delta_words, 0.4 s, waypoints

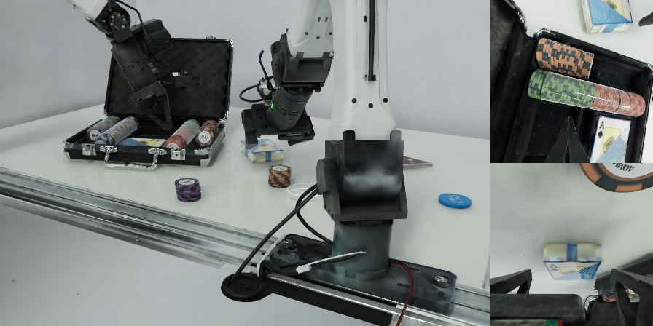R 53 273 935, -19 72 67, -96 0 -28, 85. L -170 268 1047, 46 88 -10, 8 -16 -98, 0. Camera 318, 0 32 95, 100 -1 0

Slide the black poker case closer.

R left 3 down 30 away 13 tipaway 0 L right 2 down 23 near 1 tipaway 0
